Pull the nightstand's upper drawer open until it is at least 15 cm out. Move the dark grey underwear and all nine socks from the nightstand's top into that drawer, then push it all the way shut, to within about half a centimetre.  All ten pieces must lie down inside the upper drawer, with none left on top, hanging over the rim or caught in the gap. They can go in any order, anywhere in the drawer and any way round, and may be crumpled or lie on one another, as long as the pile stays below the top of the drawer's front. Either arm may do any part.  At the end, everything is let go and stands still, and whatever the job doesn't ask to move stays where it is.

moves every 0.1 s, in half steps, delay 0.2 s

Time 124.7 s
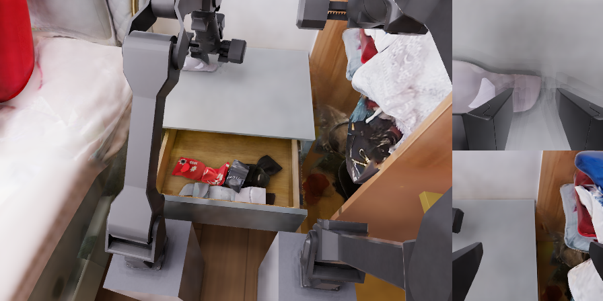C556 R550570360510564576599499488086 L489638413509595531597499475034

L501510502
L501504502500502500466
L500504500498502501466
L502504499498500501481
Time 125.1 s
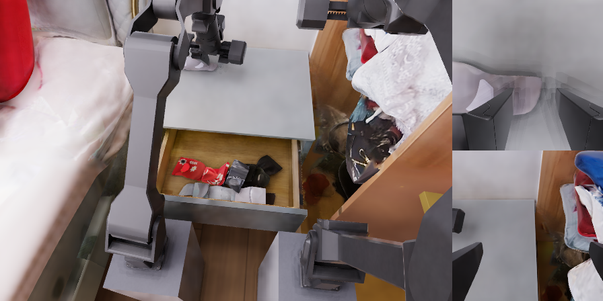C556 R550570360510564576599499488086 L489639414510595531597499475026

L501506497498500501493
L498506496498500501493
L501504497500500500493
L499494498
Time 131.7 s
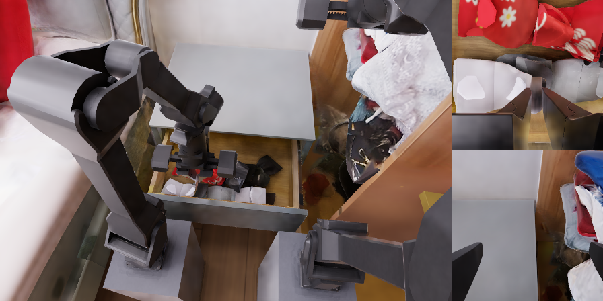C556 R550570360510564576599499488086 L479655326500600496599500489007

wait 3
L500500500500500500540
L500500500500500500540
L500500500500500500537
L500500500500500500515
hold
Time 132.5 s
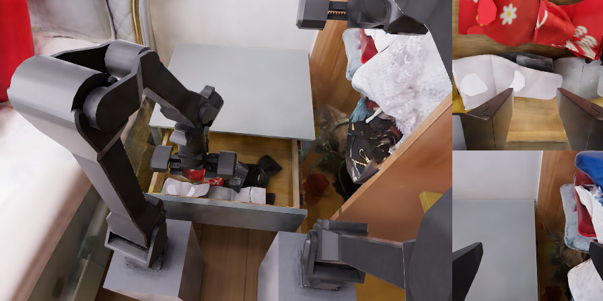C556 R550570360510564576599499488086 L478655325499600496599500489043

hold
hold
hold
hold
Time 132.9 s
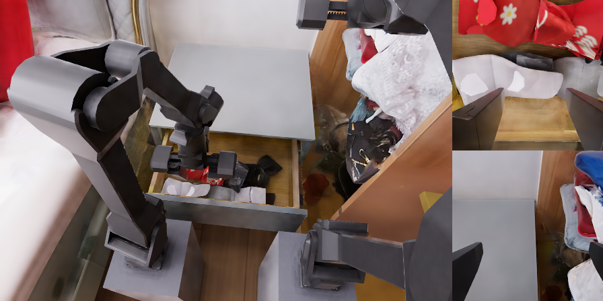C556 R550570360510564576599499488086 L478655325499600496599500489050

L500488500
L500478500
L502470504500500500536
L500470500500500500536
L501468502502500499522
L501470502
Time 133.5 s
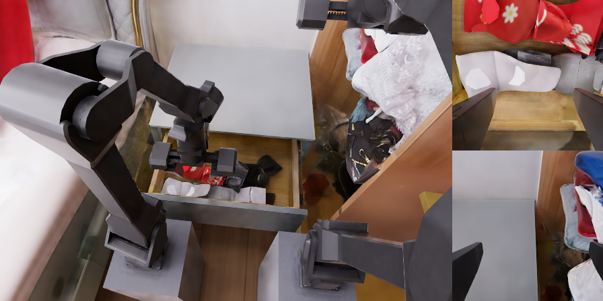C556 R550570360510564576599499488086 L478651325499600495599500489074

L501468502
L502468504
L501468502
L501480502
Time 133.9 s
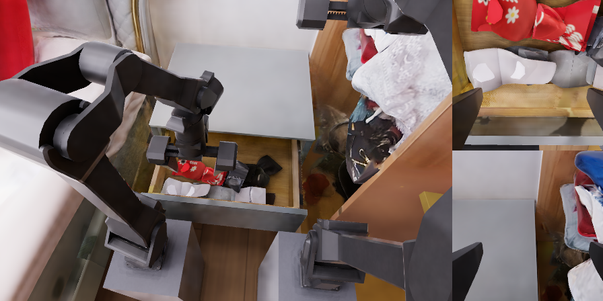C556 R550570360510564576599499488086 L478645326499600495599500489086

L501490502
hold
hold
hold
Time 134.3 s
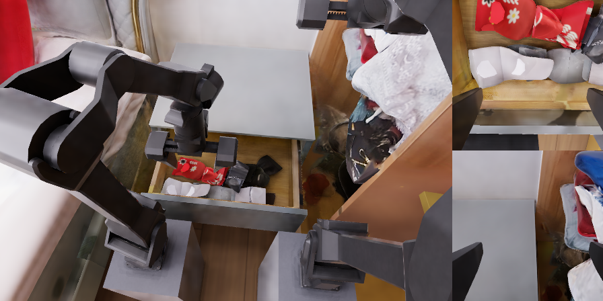C556 R550570360510564576599499488086 L478642326499600495599500489086

L505500497
L519500488
L534500475503500501500
L546502460
L552502448505500502500
L553502438507500501500
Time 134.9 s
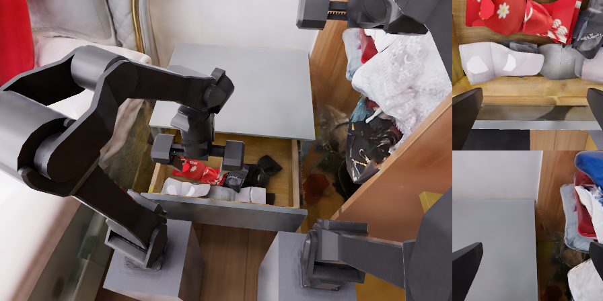C556 R550570360510564576599499488086 L483641322499600497599501488086

L550504433507500501500
L541504433506498499500
L532504436505500497500
L525502444505500497500
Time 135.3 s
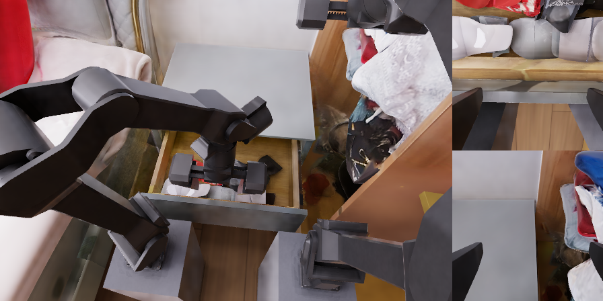C556 R550570360510564576599499488086 L492642310497600502599504488086

L517502455
L508500473
L503500489
hold
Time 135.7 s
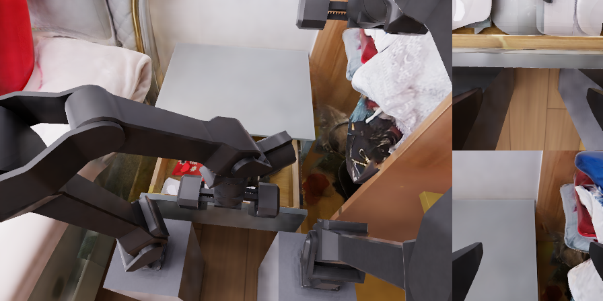C556 R550570360510564576599499488086 L497642301497600505599503489086

hold
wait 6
L499512503
L500524504
L499530507
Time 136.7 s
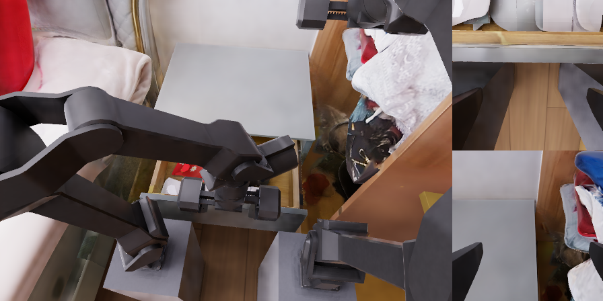C556 R550570360510564576599499488086 L497643300497600505599503489086

L499530507
L499530507
L501530506
L500526504
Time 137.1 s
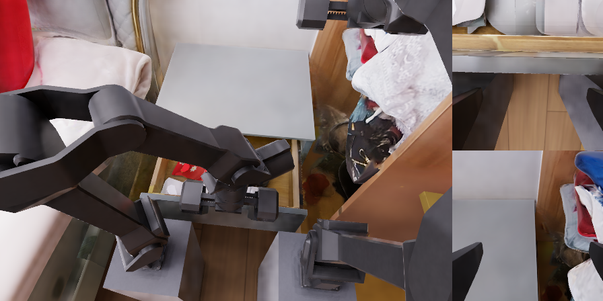C556 R550570360510564576599499488086 L497648301497600506599503489086

L501514515504500498500
L500504525508500498500
L502500530509500500500
L503500532509500500500
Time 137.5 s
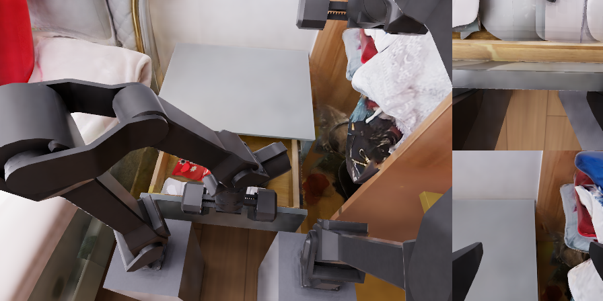C556 R550570360510564576599499488086 L497652303498600506599503489086

L503500532511500499500
L502500533511500499500
L501500531509500500500
L503498532509500500500
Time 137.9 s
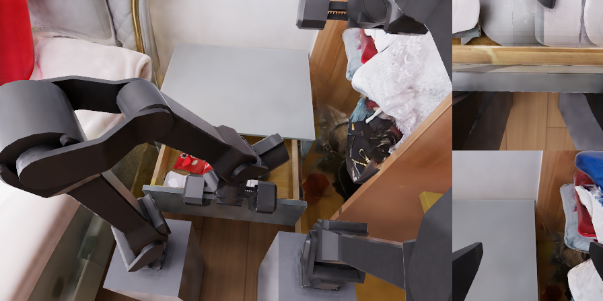C556 R550570360510564576599499488086 L498652308499599511599502488086

L503498532509500500500
L503498532509500500500
L503498532509500500500
L502498533511498499500
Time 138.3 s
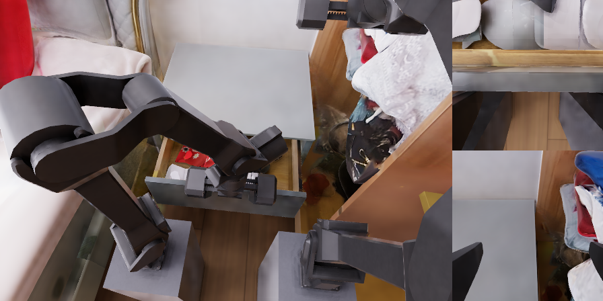C556 R550570360510564576599499488086 L499652315500598517599502488086

L504498534511498499500
L504498534509500500500
L504498534508500498500
L504498534510500497500
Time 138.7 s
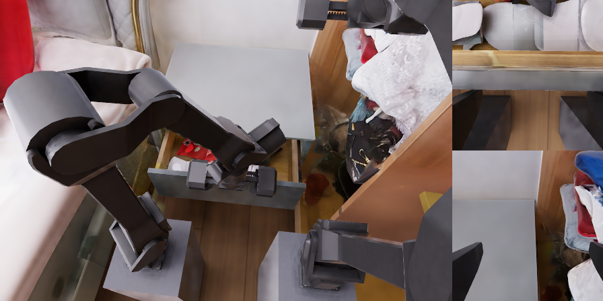C556 R550570360510564576599499488086 L499653321500597523599502488086

L503498532511500499500
L503498532511500499500
L503498532509500500500
L504498534509500500500
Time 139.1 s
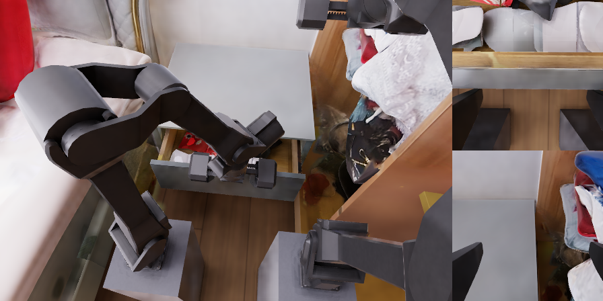C556 R550570360510564576599499488086 L500653327502596529599502488086

L504498534509500500500
L503498532511500499500
L503498532511500499500
L503498532508500498500
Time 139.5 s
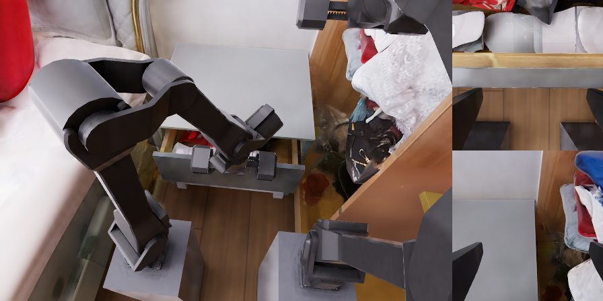C556 R550570360510564576599499488086 L501653333502594534599502488086

L504496534508500498500
L506496533509500500500
L505498531509500500500
L504498529510500497500
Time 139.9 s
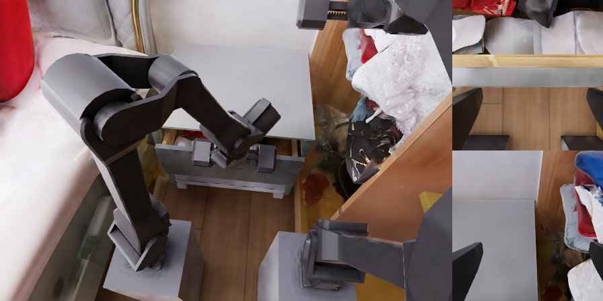C556 R550570360510564576599499488086 L501653338503592538599502488086

L502498521506500499500
L500498518506500499500
L504498520506500499500
L501498520506498499500
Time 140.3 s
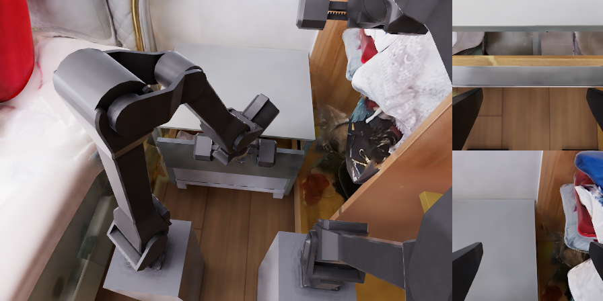C556 R550570360510564576599499488086 L502653344504590544599502488086

L503498519
L502498517504500500500
L502496517
L503498514504500500500
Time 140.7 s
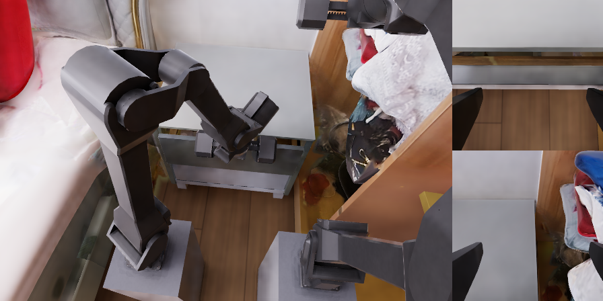C556 R550570360510564576599499488086 L503653347504589546599502488086

L503498514
L502498512504500500500
L502498512
L501498511504500498500
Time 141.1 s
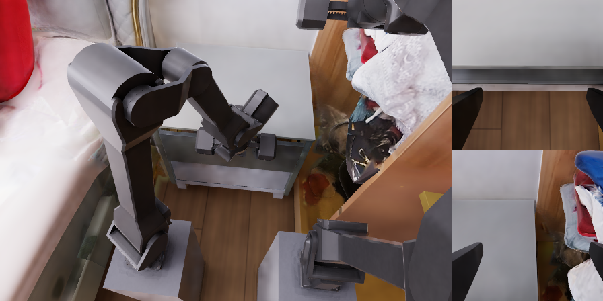C556 R550570360510564576599499488086 L503653349504587548599502488086

L501498511
L501498511504500500500
L502496512
L502498512
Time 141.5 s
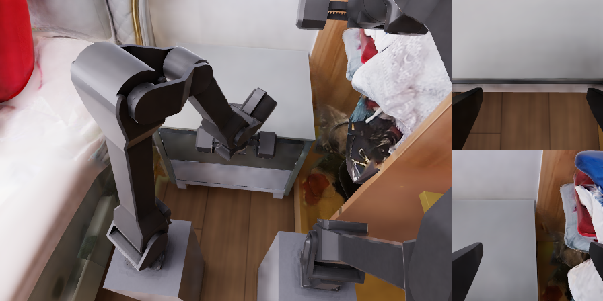C556 R550570360510564576599499488086 L503653351505587550599502488086

L502498512504500498500
L501498511
L501498511
L502498508
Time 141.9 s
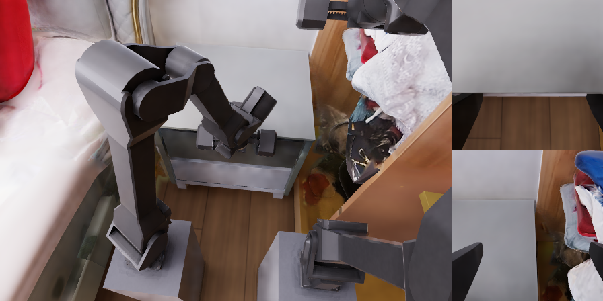C556 R550570360510564576599499488086 L503653353505586551599502488086

L502498508
L501496506
L501496506
L501498506
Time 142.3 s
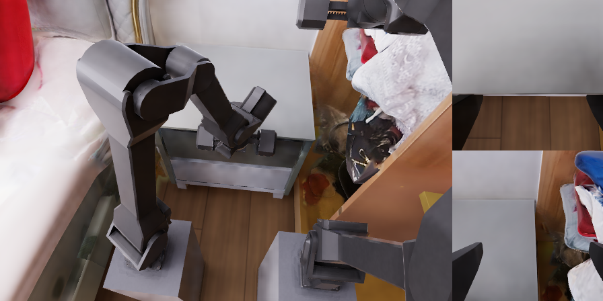C556 R550570360510564576599499488086 L503653353505586551599502488086

L501496506
L501496506
L501496506
L501498506
L501496506
L501496506
L501496506
L501498506
L501496506
L502490495
L502474465
L500460432
L491460410
L483470416
L484480445
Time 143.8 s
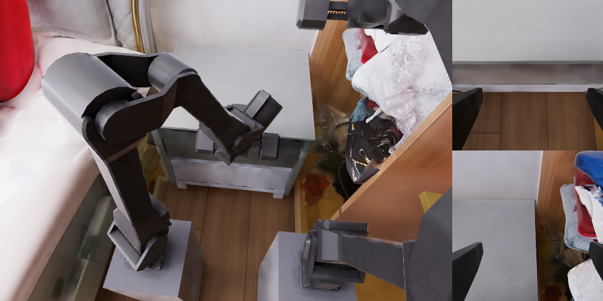C556 R550570360510564576599499488086 L504647345505585553599501487086

L492492477
L497498495
hold
hold
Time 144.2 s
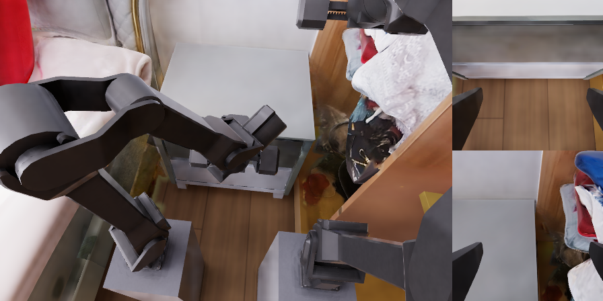C556 R550570360510564576599499488086 L501643336505585553599502488086

hold
hold
hold
hold
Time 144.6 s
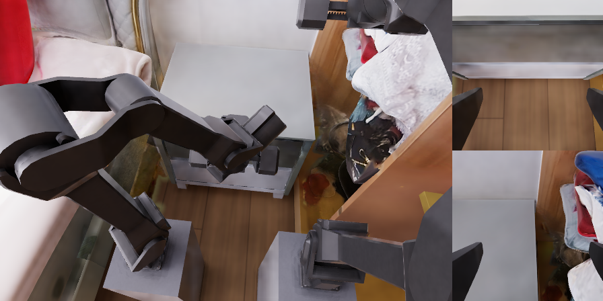C556 R550570360510564576599499488086 L501643336505585553599502488086

hold
hold
hold
hold
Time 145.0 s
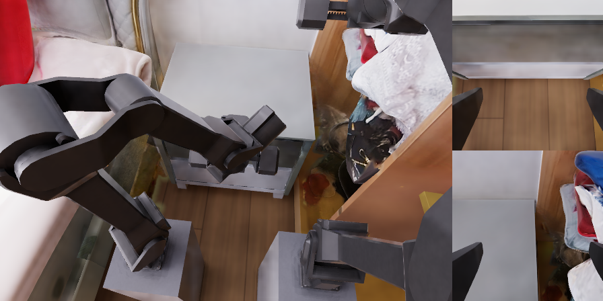C556 R550570360510564576599499488086 L501643336505585553599502488086

hold
hold
hold
hold
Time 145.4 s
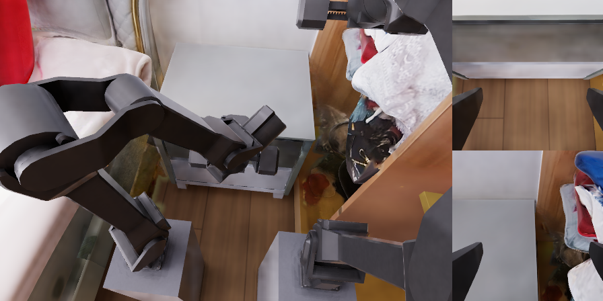C556 R550570360510564576599499488086 L501643336505585553599502488086

done
